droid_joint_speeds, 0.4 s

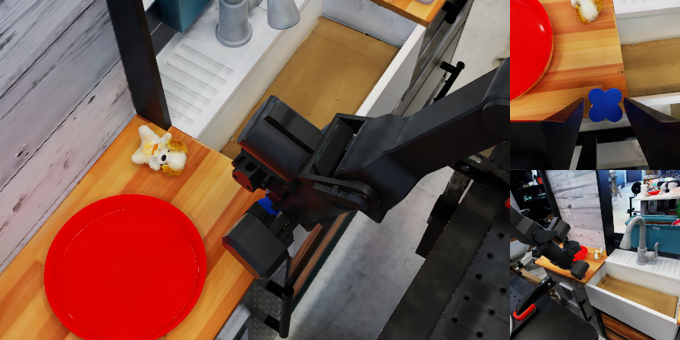R joints 4 142 77 0 5 10, 488 21 35, 43 -5 -90, -12 -99 0, 48. Camera 297 356 856, 26 -39 -88, -84 -55 0

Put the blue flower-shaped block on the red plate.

[0.00, 0.01, 0.02, -0.01, 0.01, 0.01, 1.00]
